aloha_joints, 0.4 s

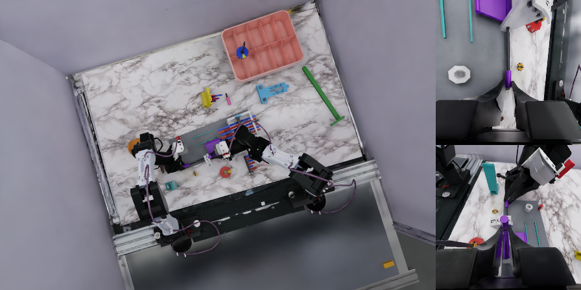R joints 39 107 50 31 -54 -24, 260 65 97, -9 97 -24, 99 10 4, 14. L joints -1 117 71 -69 50 83, 260 201 32, -29 -75 -60, -86 -7 50, 12. Camera 228 49 1462, 5 -1 -100, -29 -96 0
[-0.016, 2.040, 1.239, -1.198, 0.864, 1.446, 0.14, 0.673, 1.861, 0.874, 0.545, -0.943, -0.417, 0.15]

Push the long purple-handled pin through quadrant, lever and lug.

[-0.024, 2.034, 1.244, -1.196, 0.860, 1.443, 0.00, 0.673, 1.861, 0.875, 0.545, -0.943, -0.417, 0.00]
